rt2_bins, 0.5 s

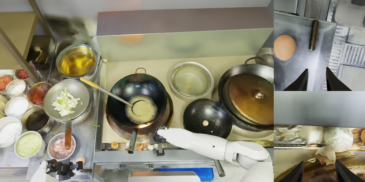R 483 -27 42, 12 13 -98, -12 99 11, 47. L 286 436 108, 5 -27 -96, -98 -18 0, 28. Camera 73 54 1372, 50 2 -87, 0 -100 -2

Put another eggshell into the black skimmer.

0 128 130 109 127 130 128 143 128 128 128 128 128 128 176
